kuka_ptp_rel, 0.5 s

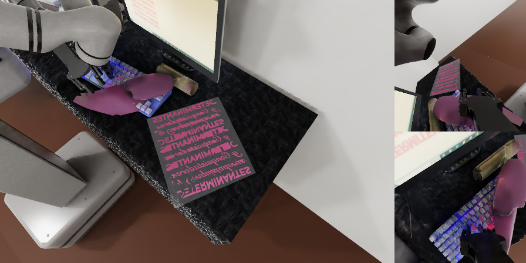R joints 51 97 -121 -102 -121 -104 282, 265 -127 50, 0 1 -100, -55 -84 -1, 32. L joints -85 -101 157 101 137 25 -183, 169 -226 139, -4 -77 -63, -78 42 -47, 40. Camera 49 -715 623, 36 30 -88, 65 -76 0

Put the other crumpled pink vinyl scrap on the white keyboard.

R: PTP_REL {A1 3.08, A2 -2.15, A3 4.58, A4 -2.85, A5 4.92, A6 -5.12, A7 2.50}
R: GRIP(33.8)
L: GRIP(40.8)
